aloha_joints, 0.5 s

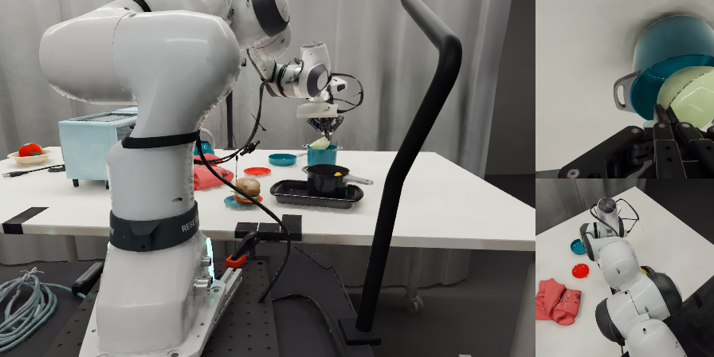R joints -18 60 -18 -61 20 148 -7, 773 -442 124, 39 -28 -88, 50 86 -5, 3. Camera -485 -121 338, 96 -8 -28, -8 -100 0
[-0.312, 1.051, -0.317, -1.067, 0.343, 2.579, -0.126, 0.04]

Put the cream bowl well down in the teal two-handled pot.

[-0.328, 1.173, -0.317, -0.951, 0.342, 2.604, -0.099, 0.01]
